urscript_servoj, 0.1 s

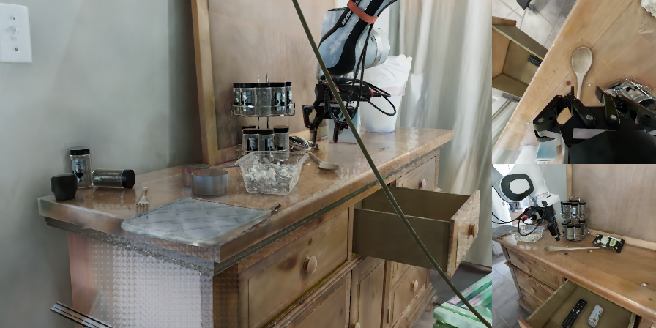R joints 24 11 -33 -130 -4 154 34, 592 -108 372, 24 -15 -96, 60 80 2, 54. Camera -231 906 547, 74 -65 -19, -66 -75 0
servoj([0.4185, 0.1911, -0.5761, -2.2714, -0.0631, 2.6965, 0.5856])
rq_move(99)

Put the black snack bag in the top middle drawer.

servoj([0.4287, 0.2229, -0.5963, -2.2261, -0.0862, 2.6660, 0.6381])
rq_move(100)
